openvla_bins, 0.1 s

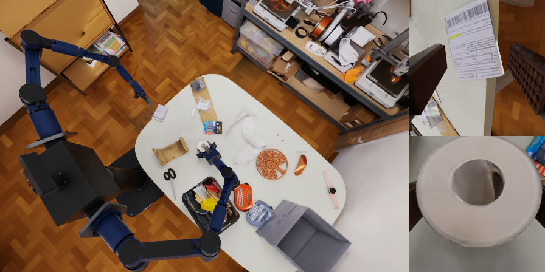R -9 66 1290, -38 -37 85, 82 -56 12, 74. L -360 -216 1334, 46 62 64, -55 -37 75, 50. Camera 1341, 0 -21 -98

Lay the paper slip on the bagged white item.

132 134 114 128 128 128 255 131 126 133 108 135 133 169
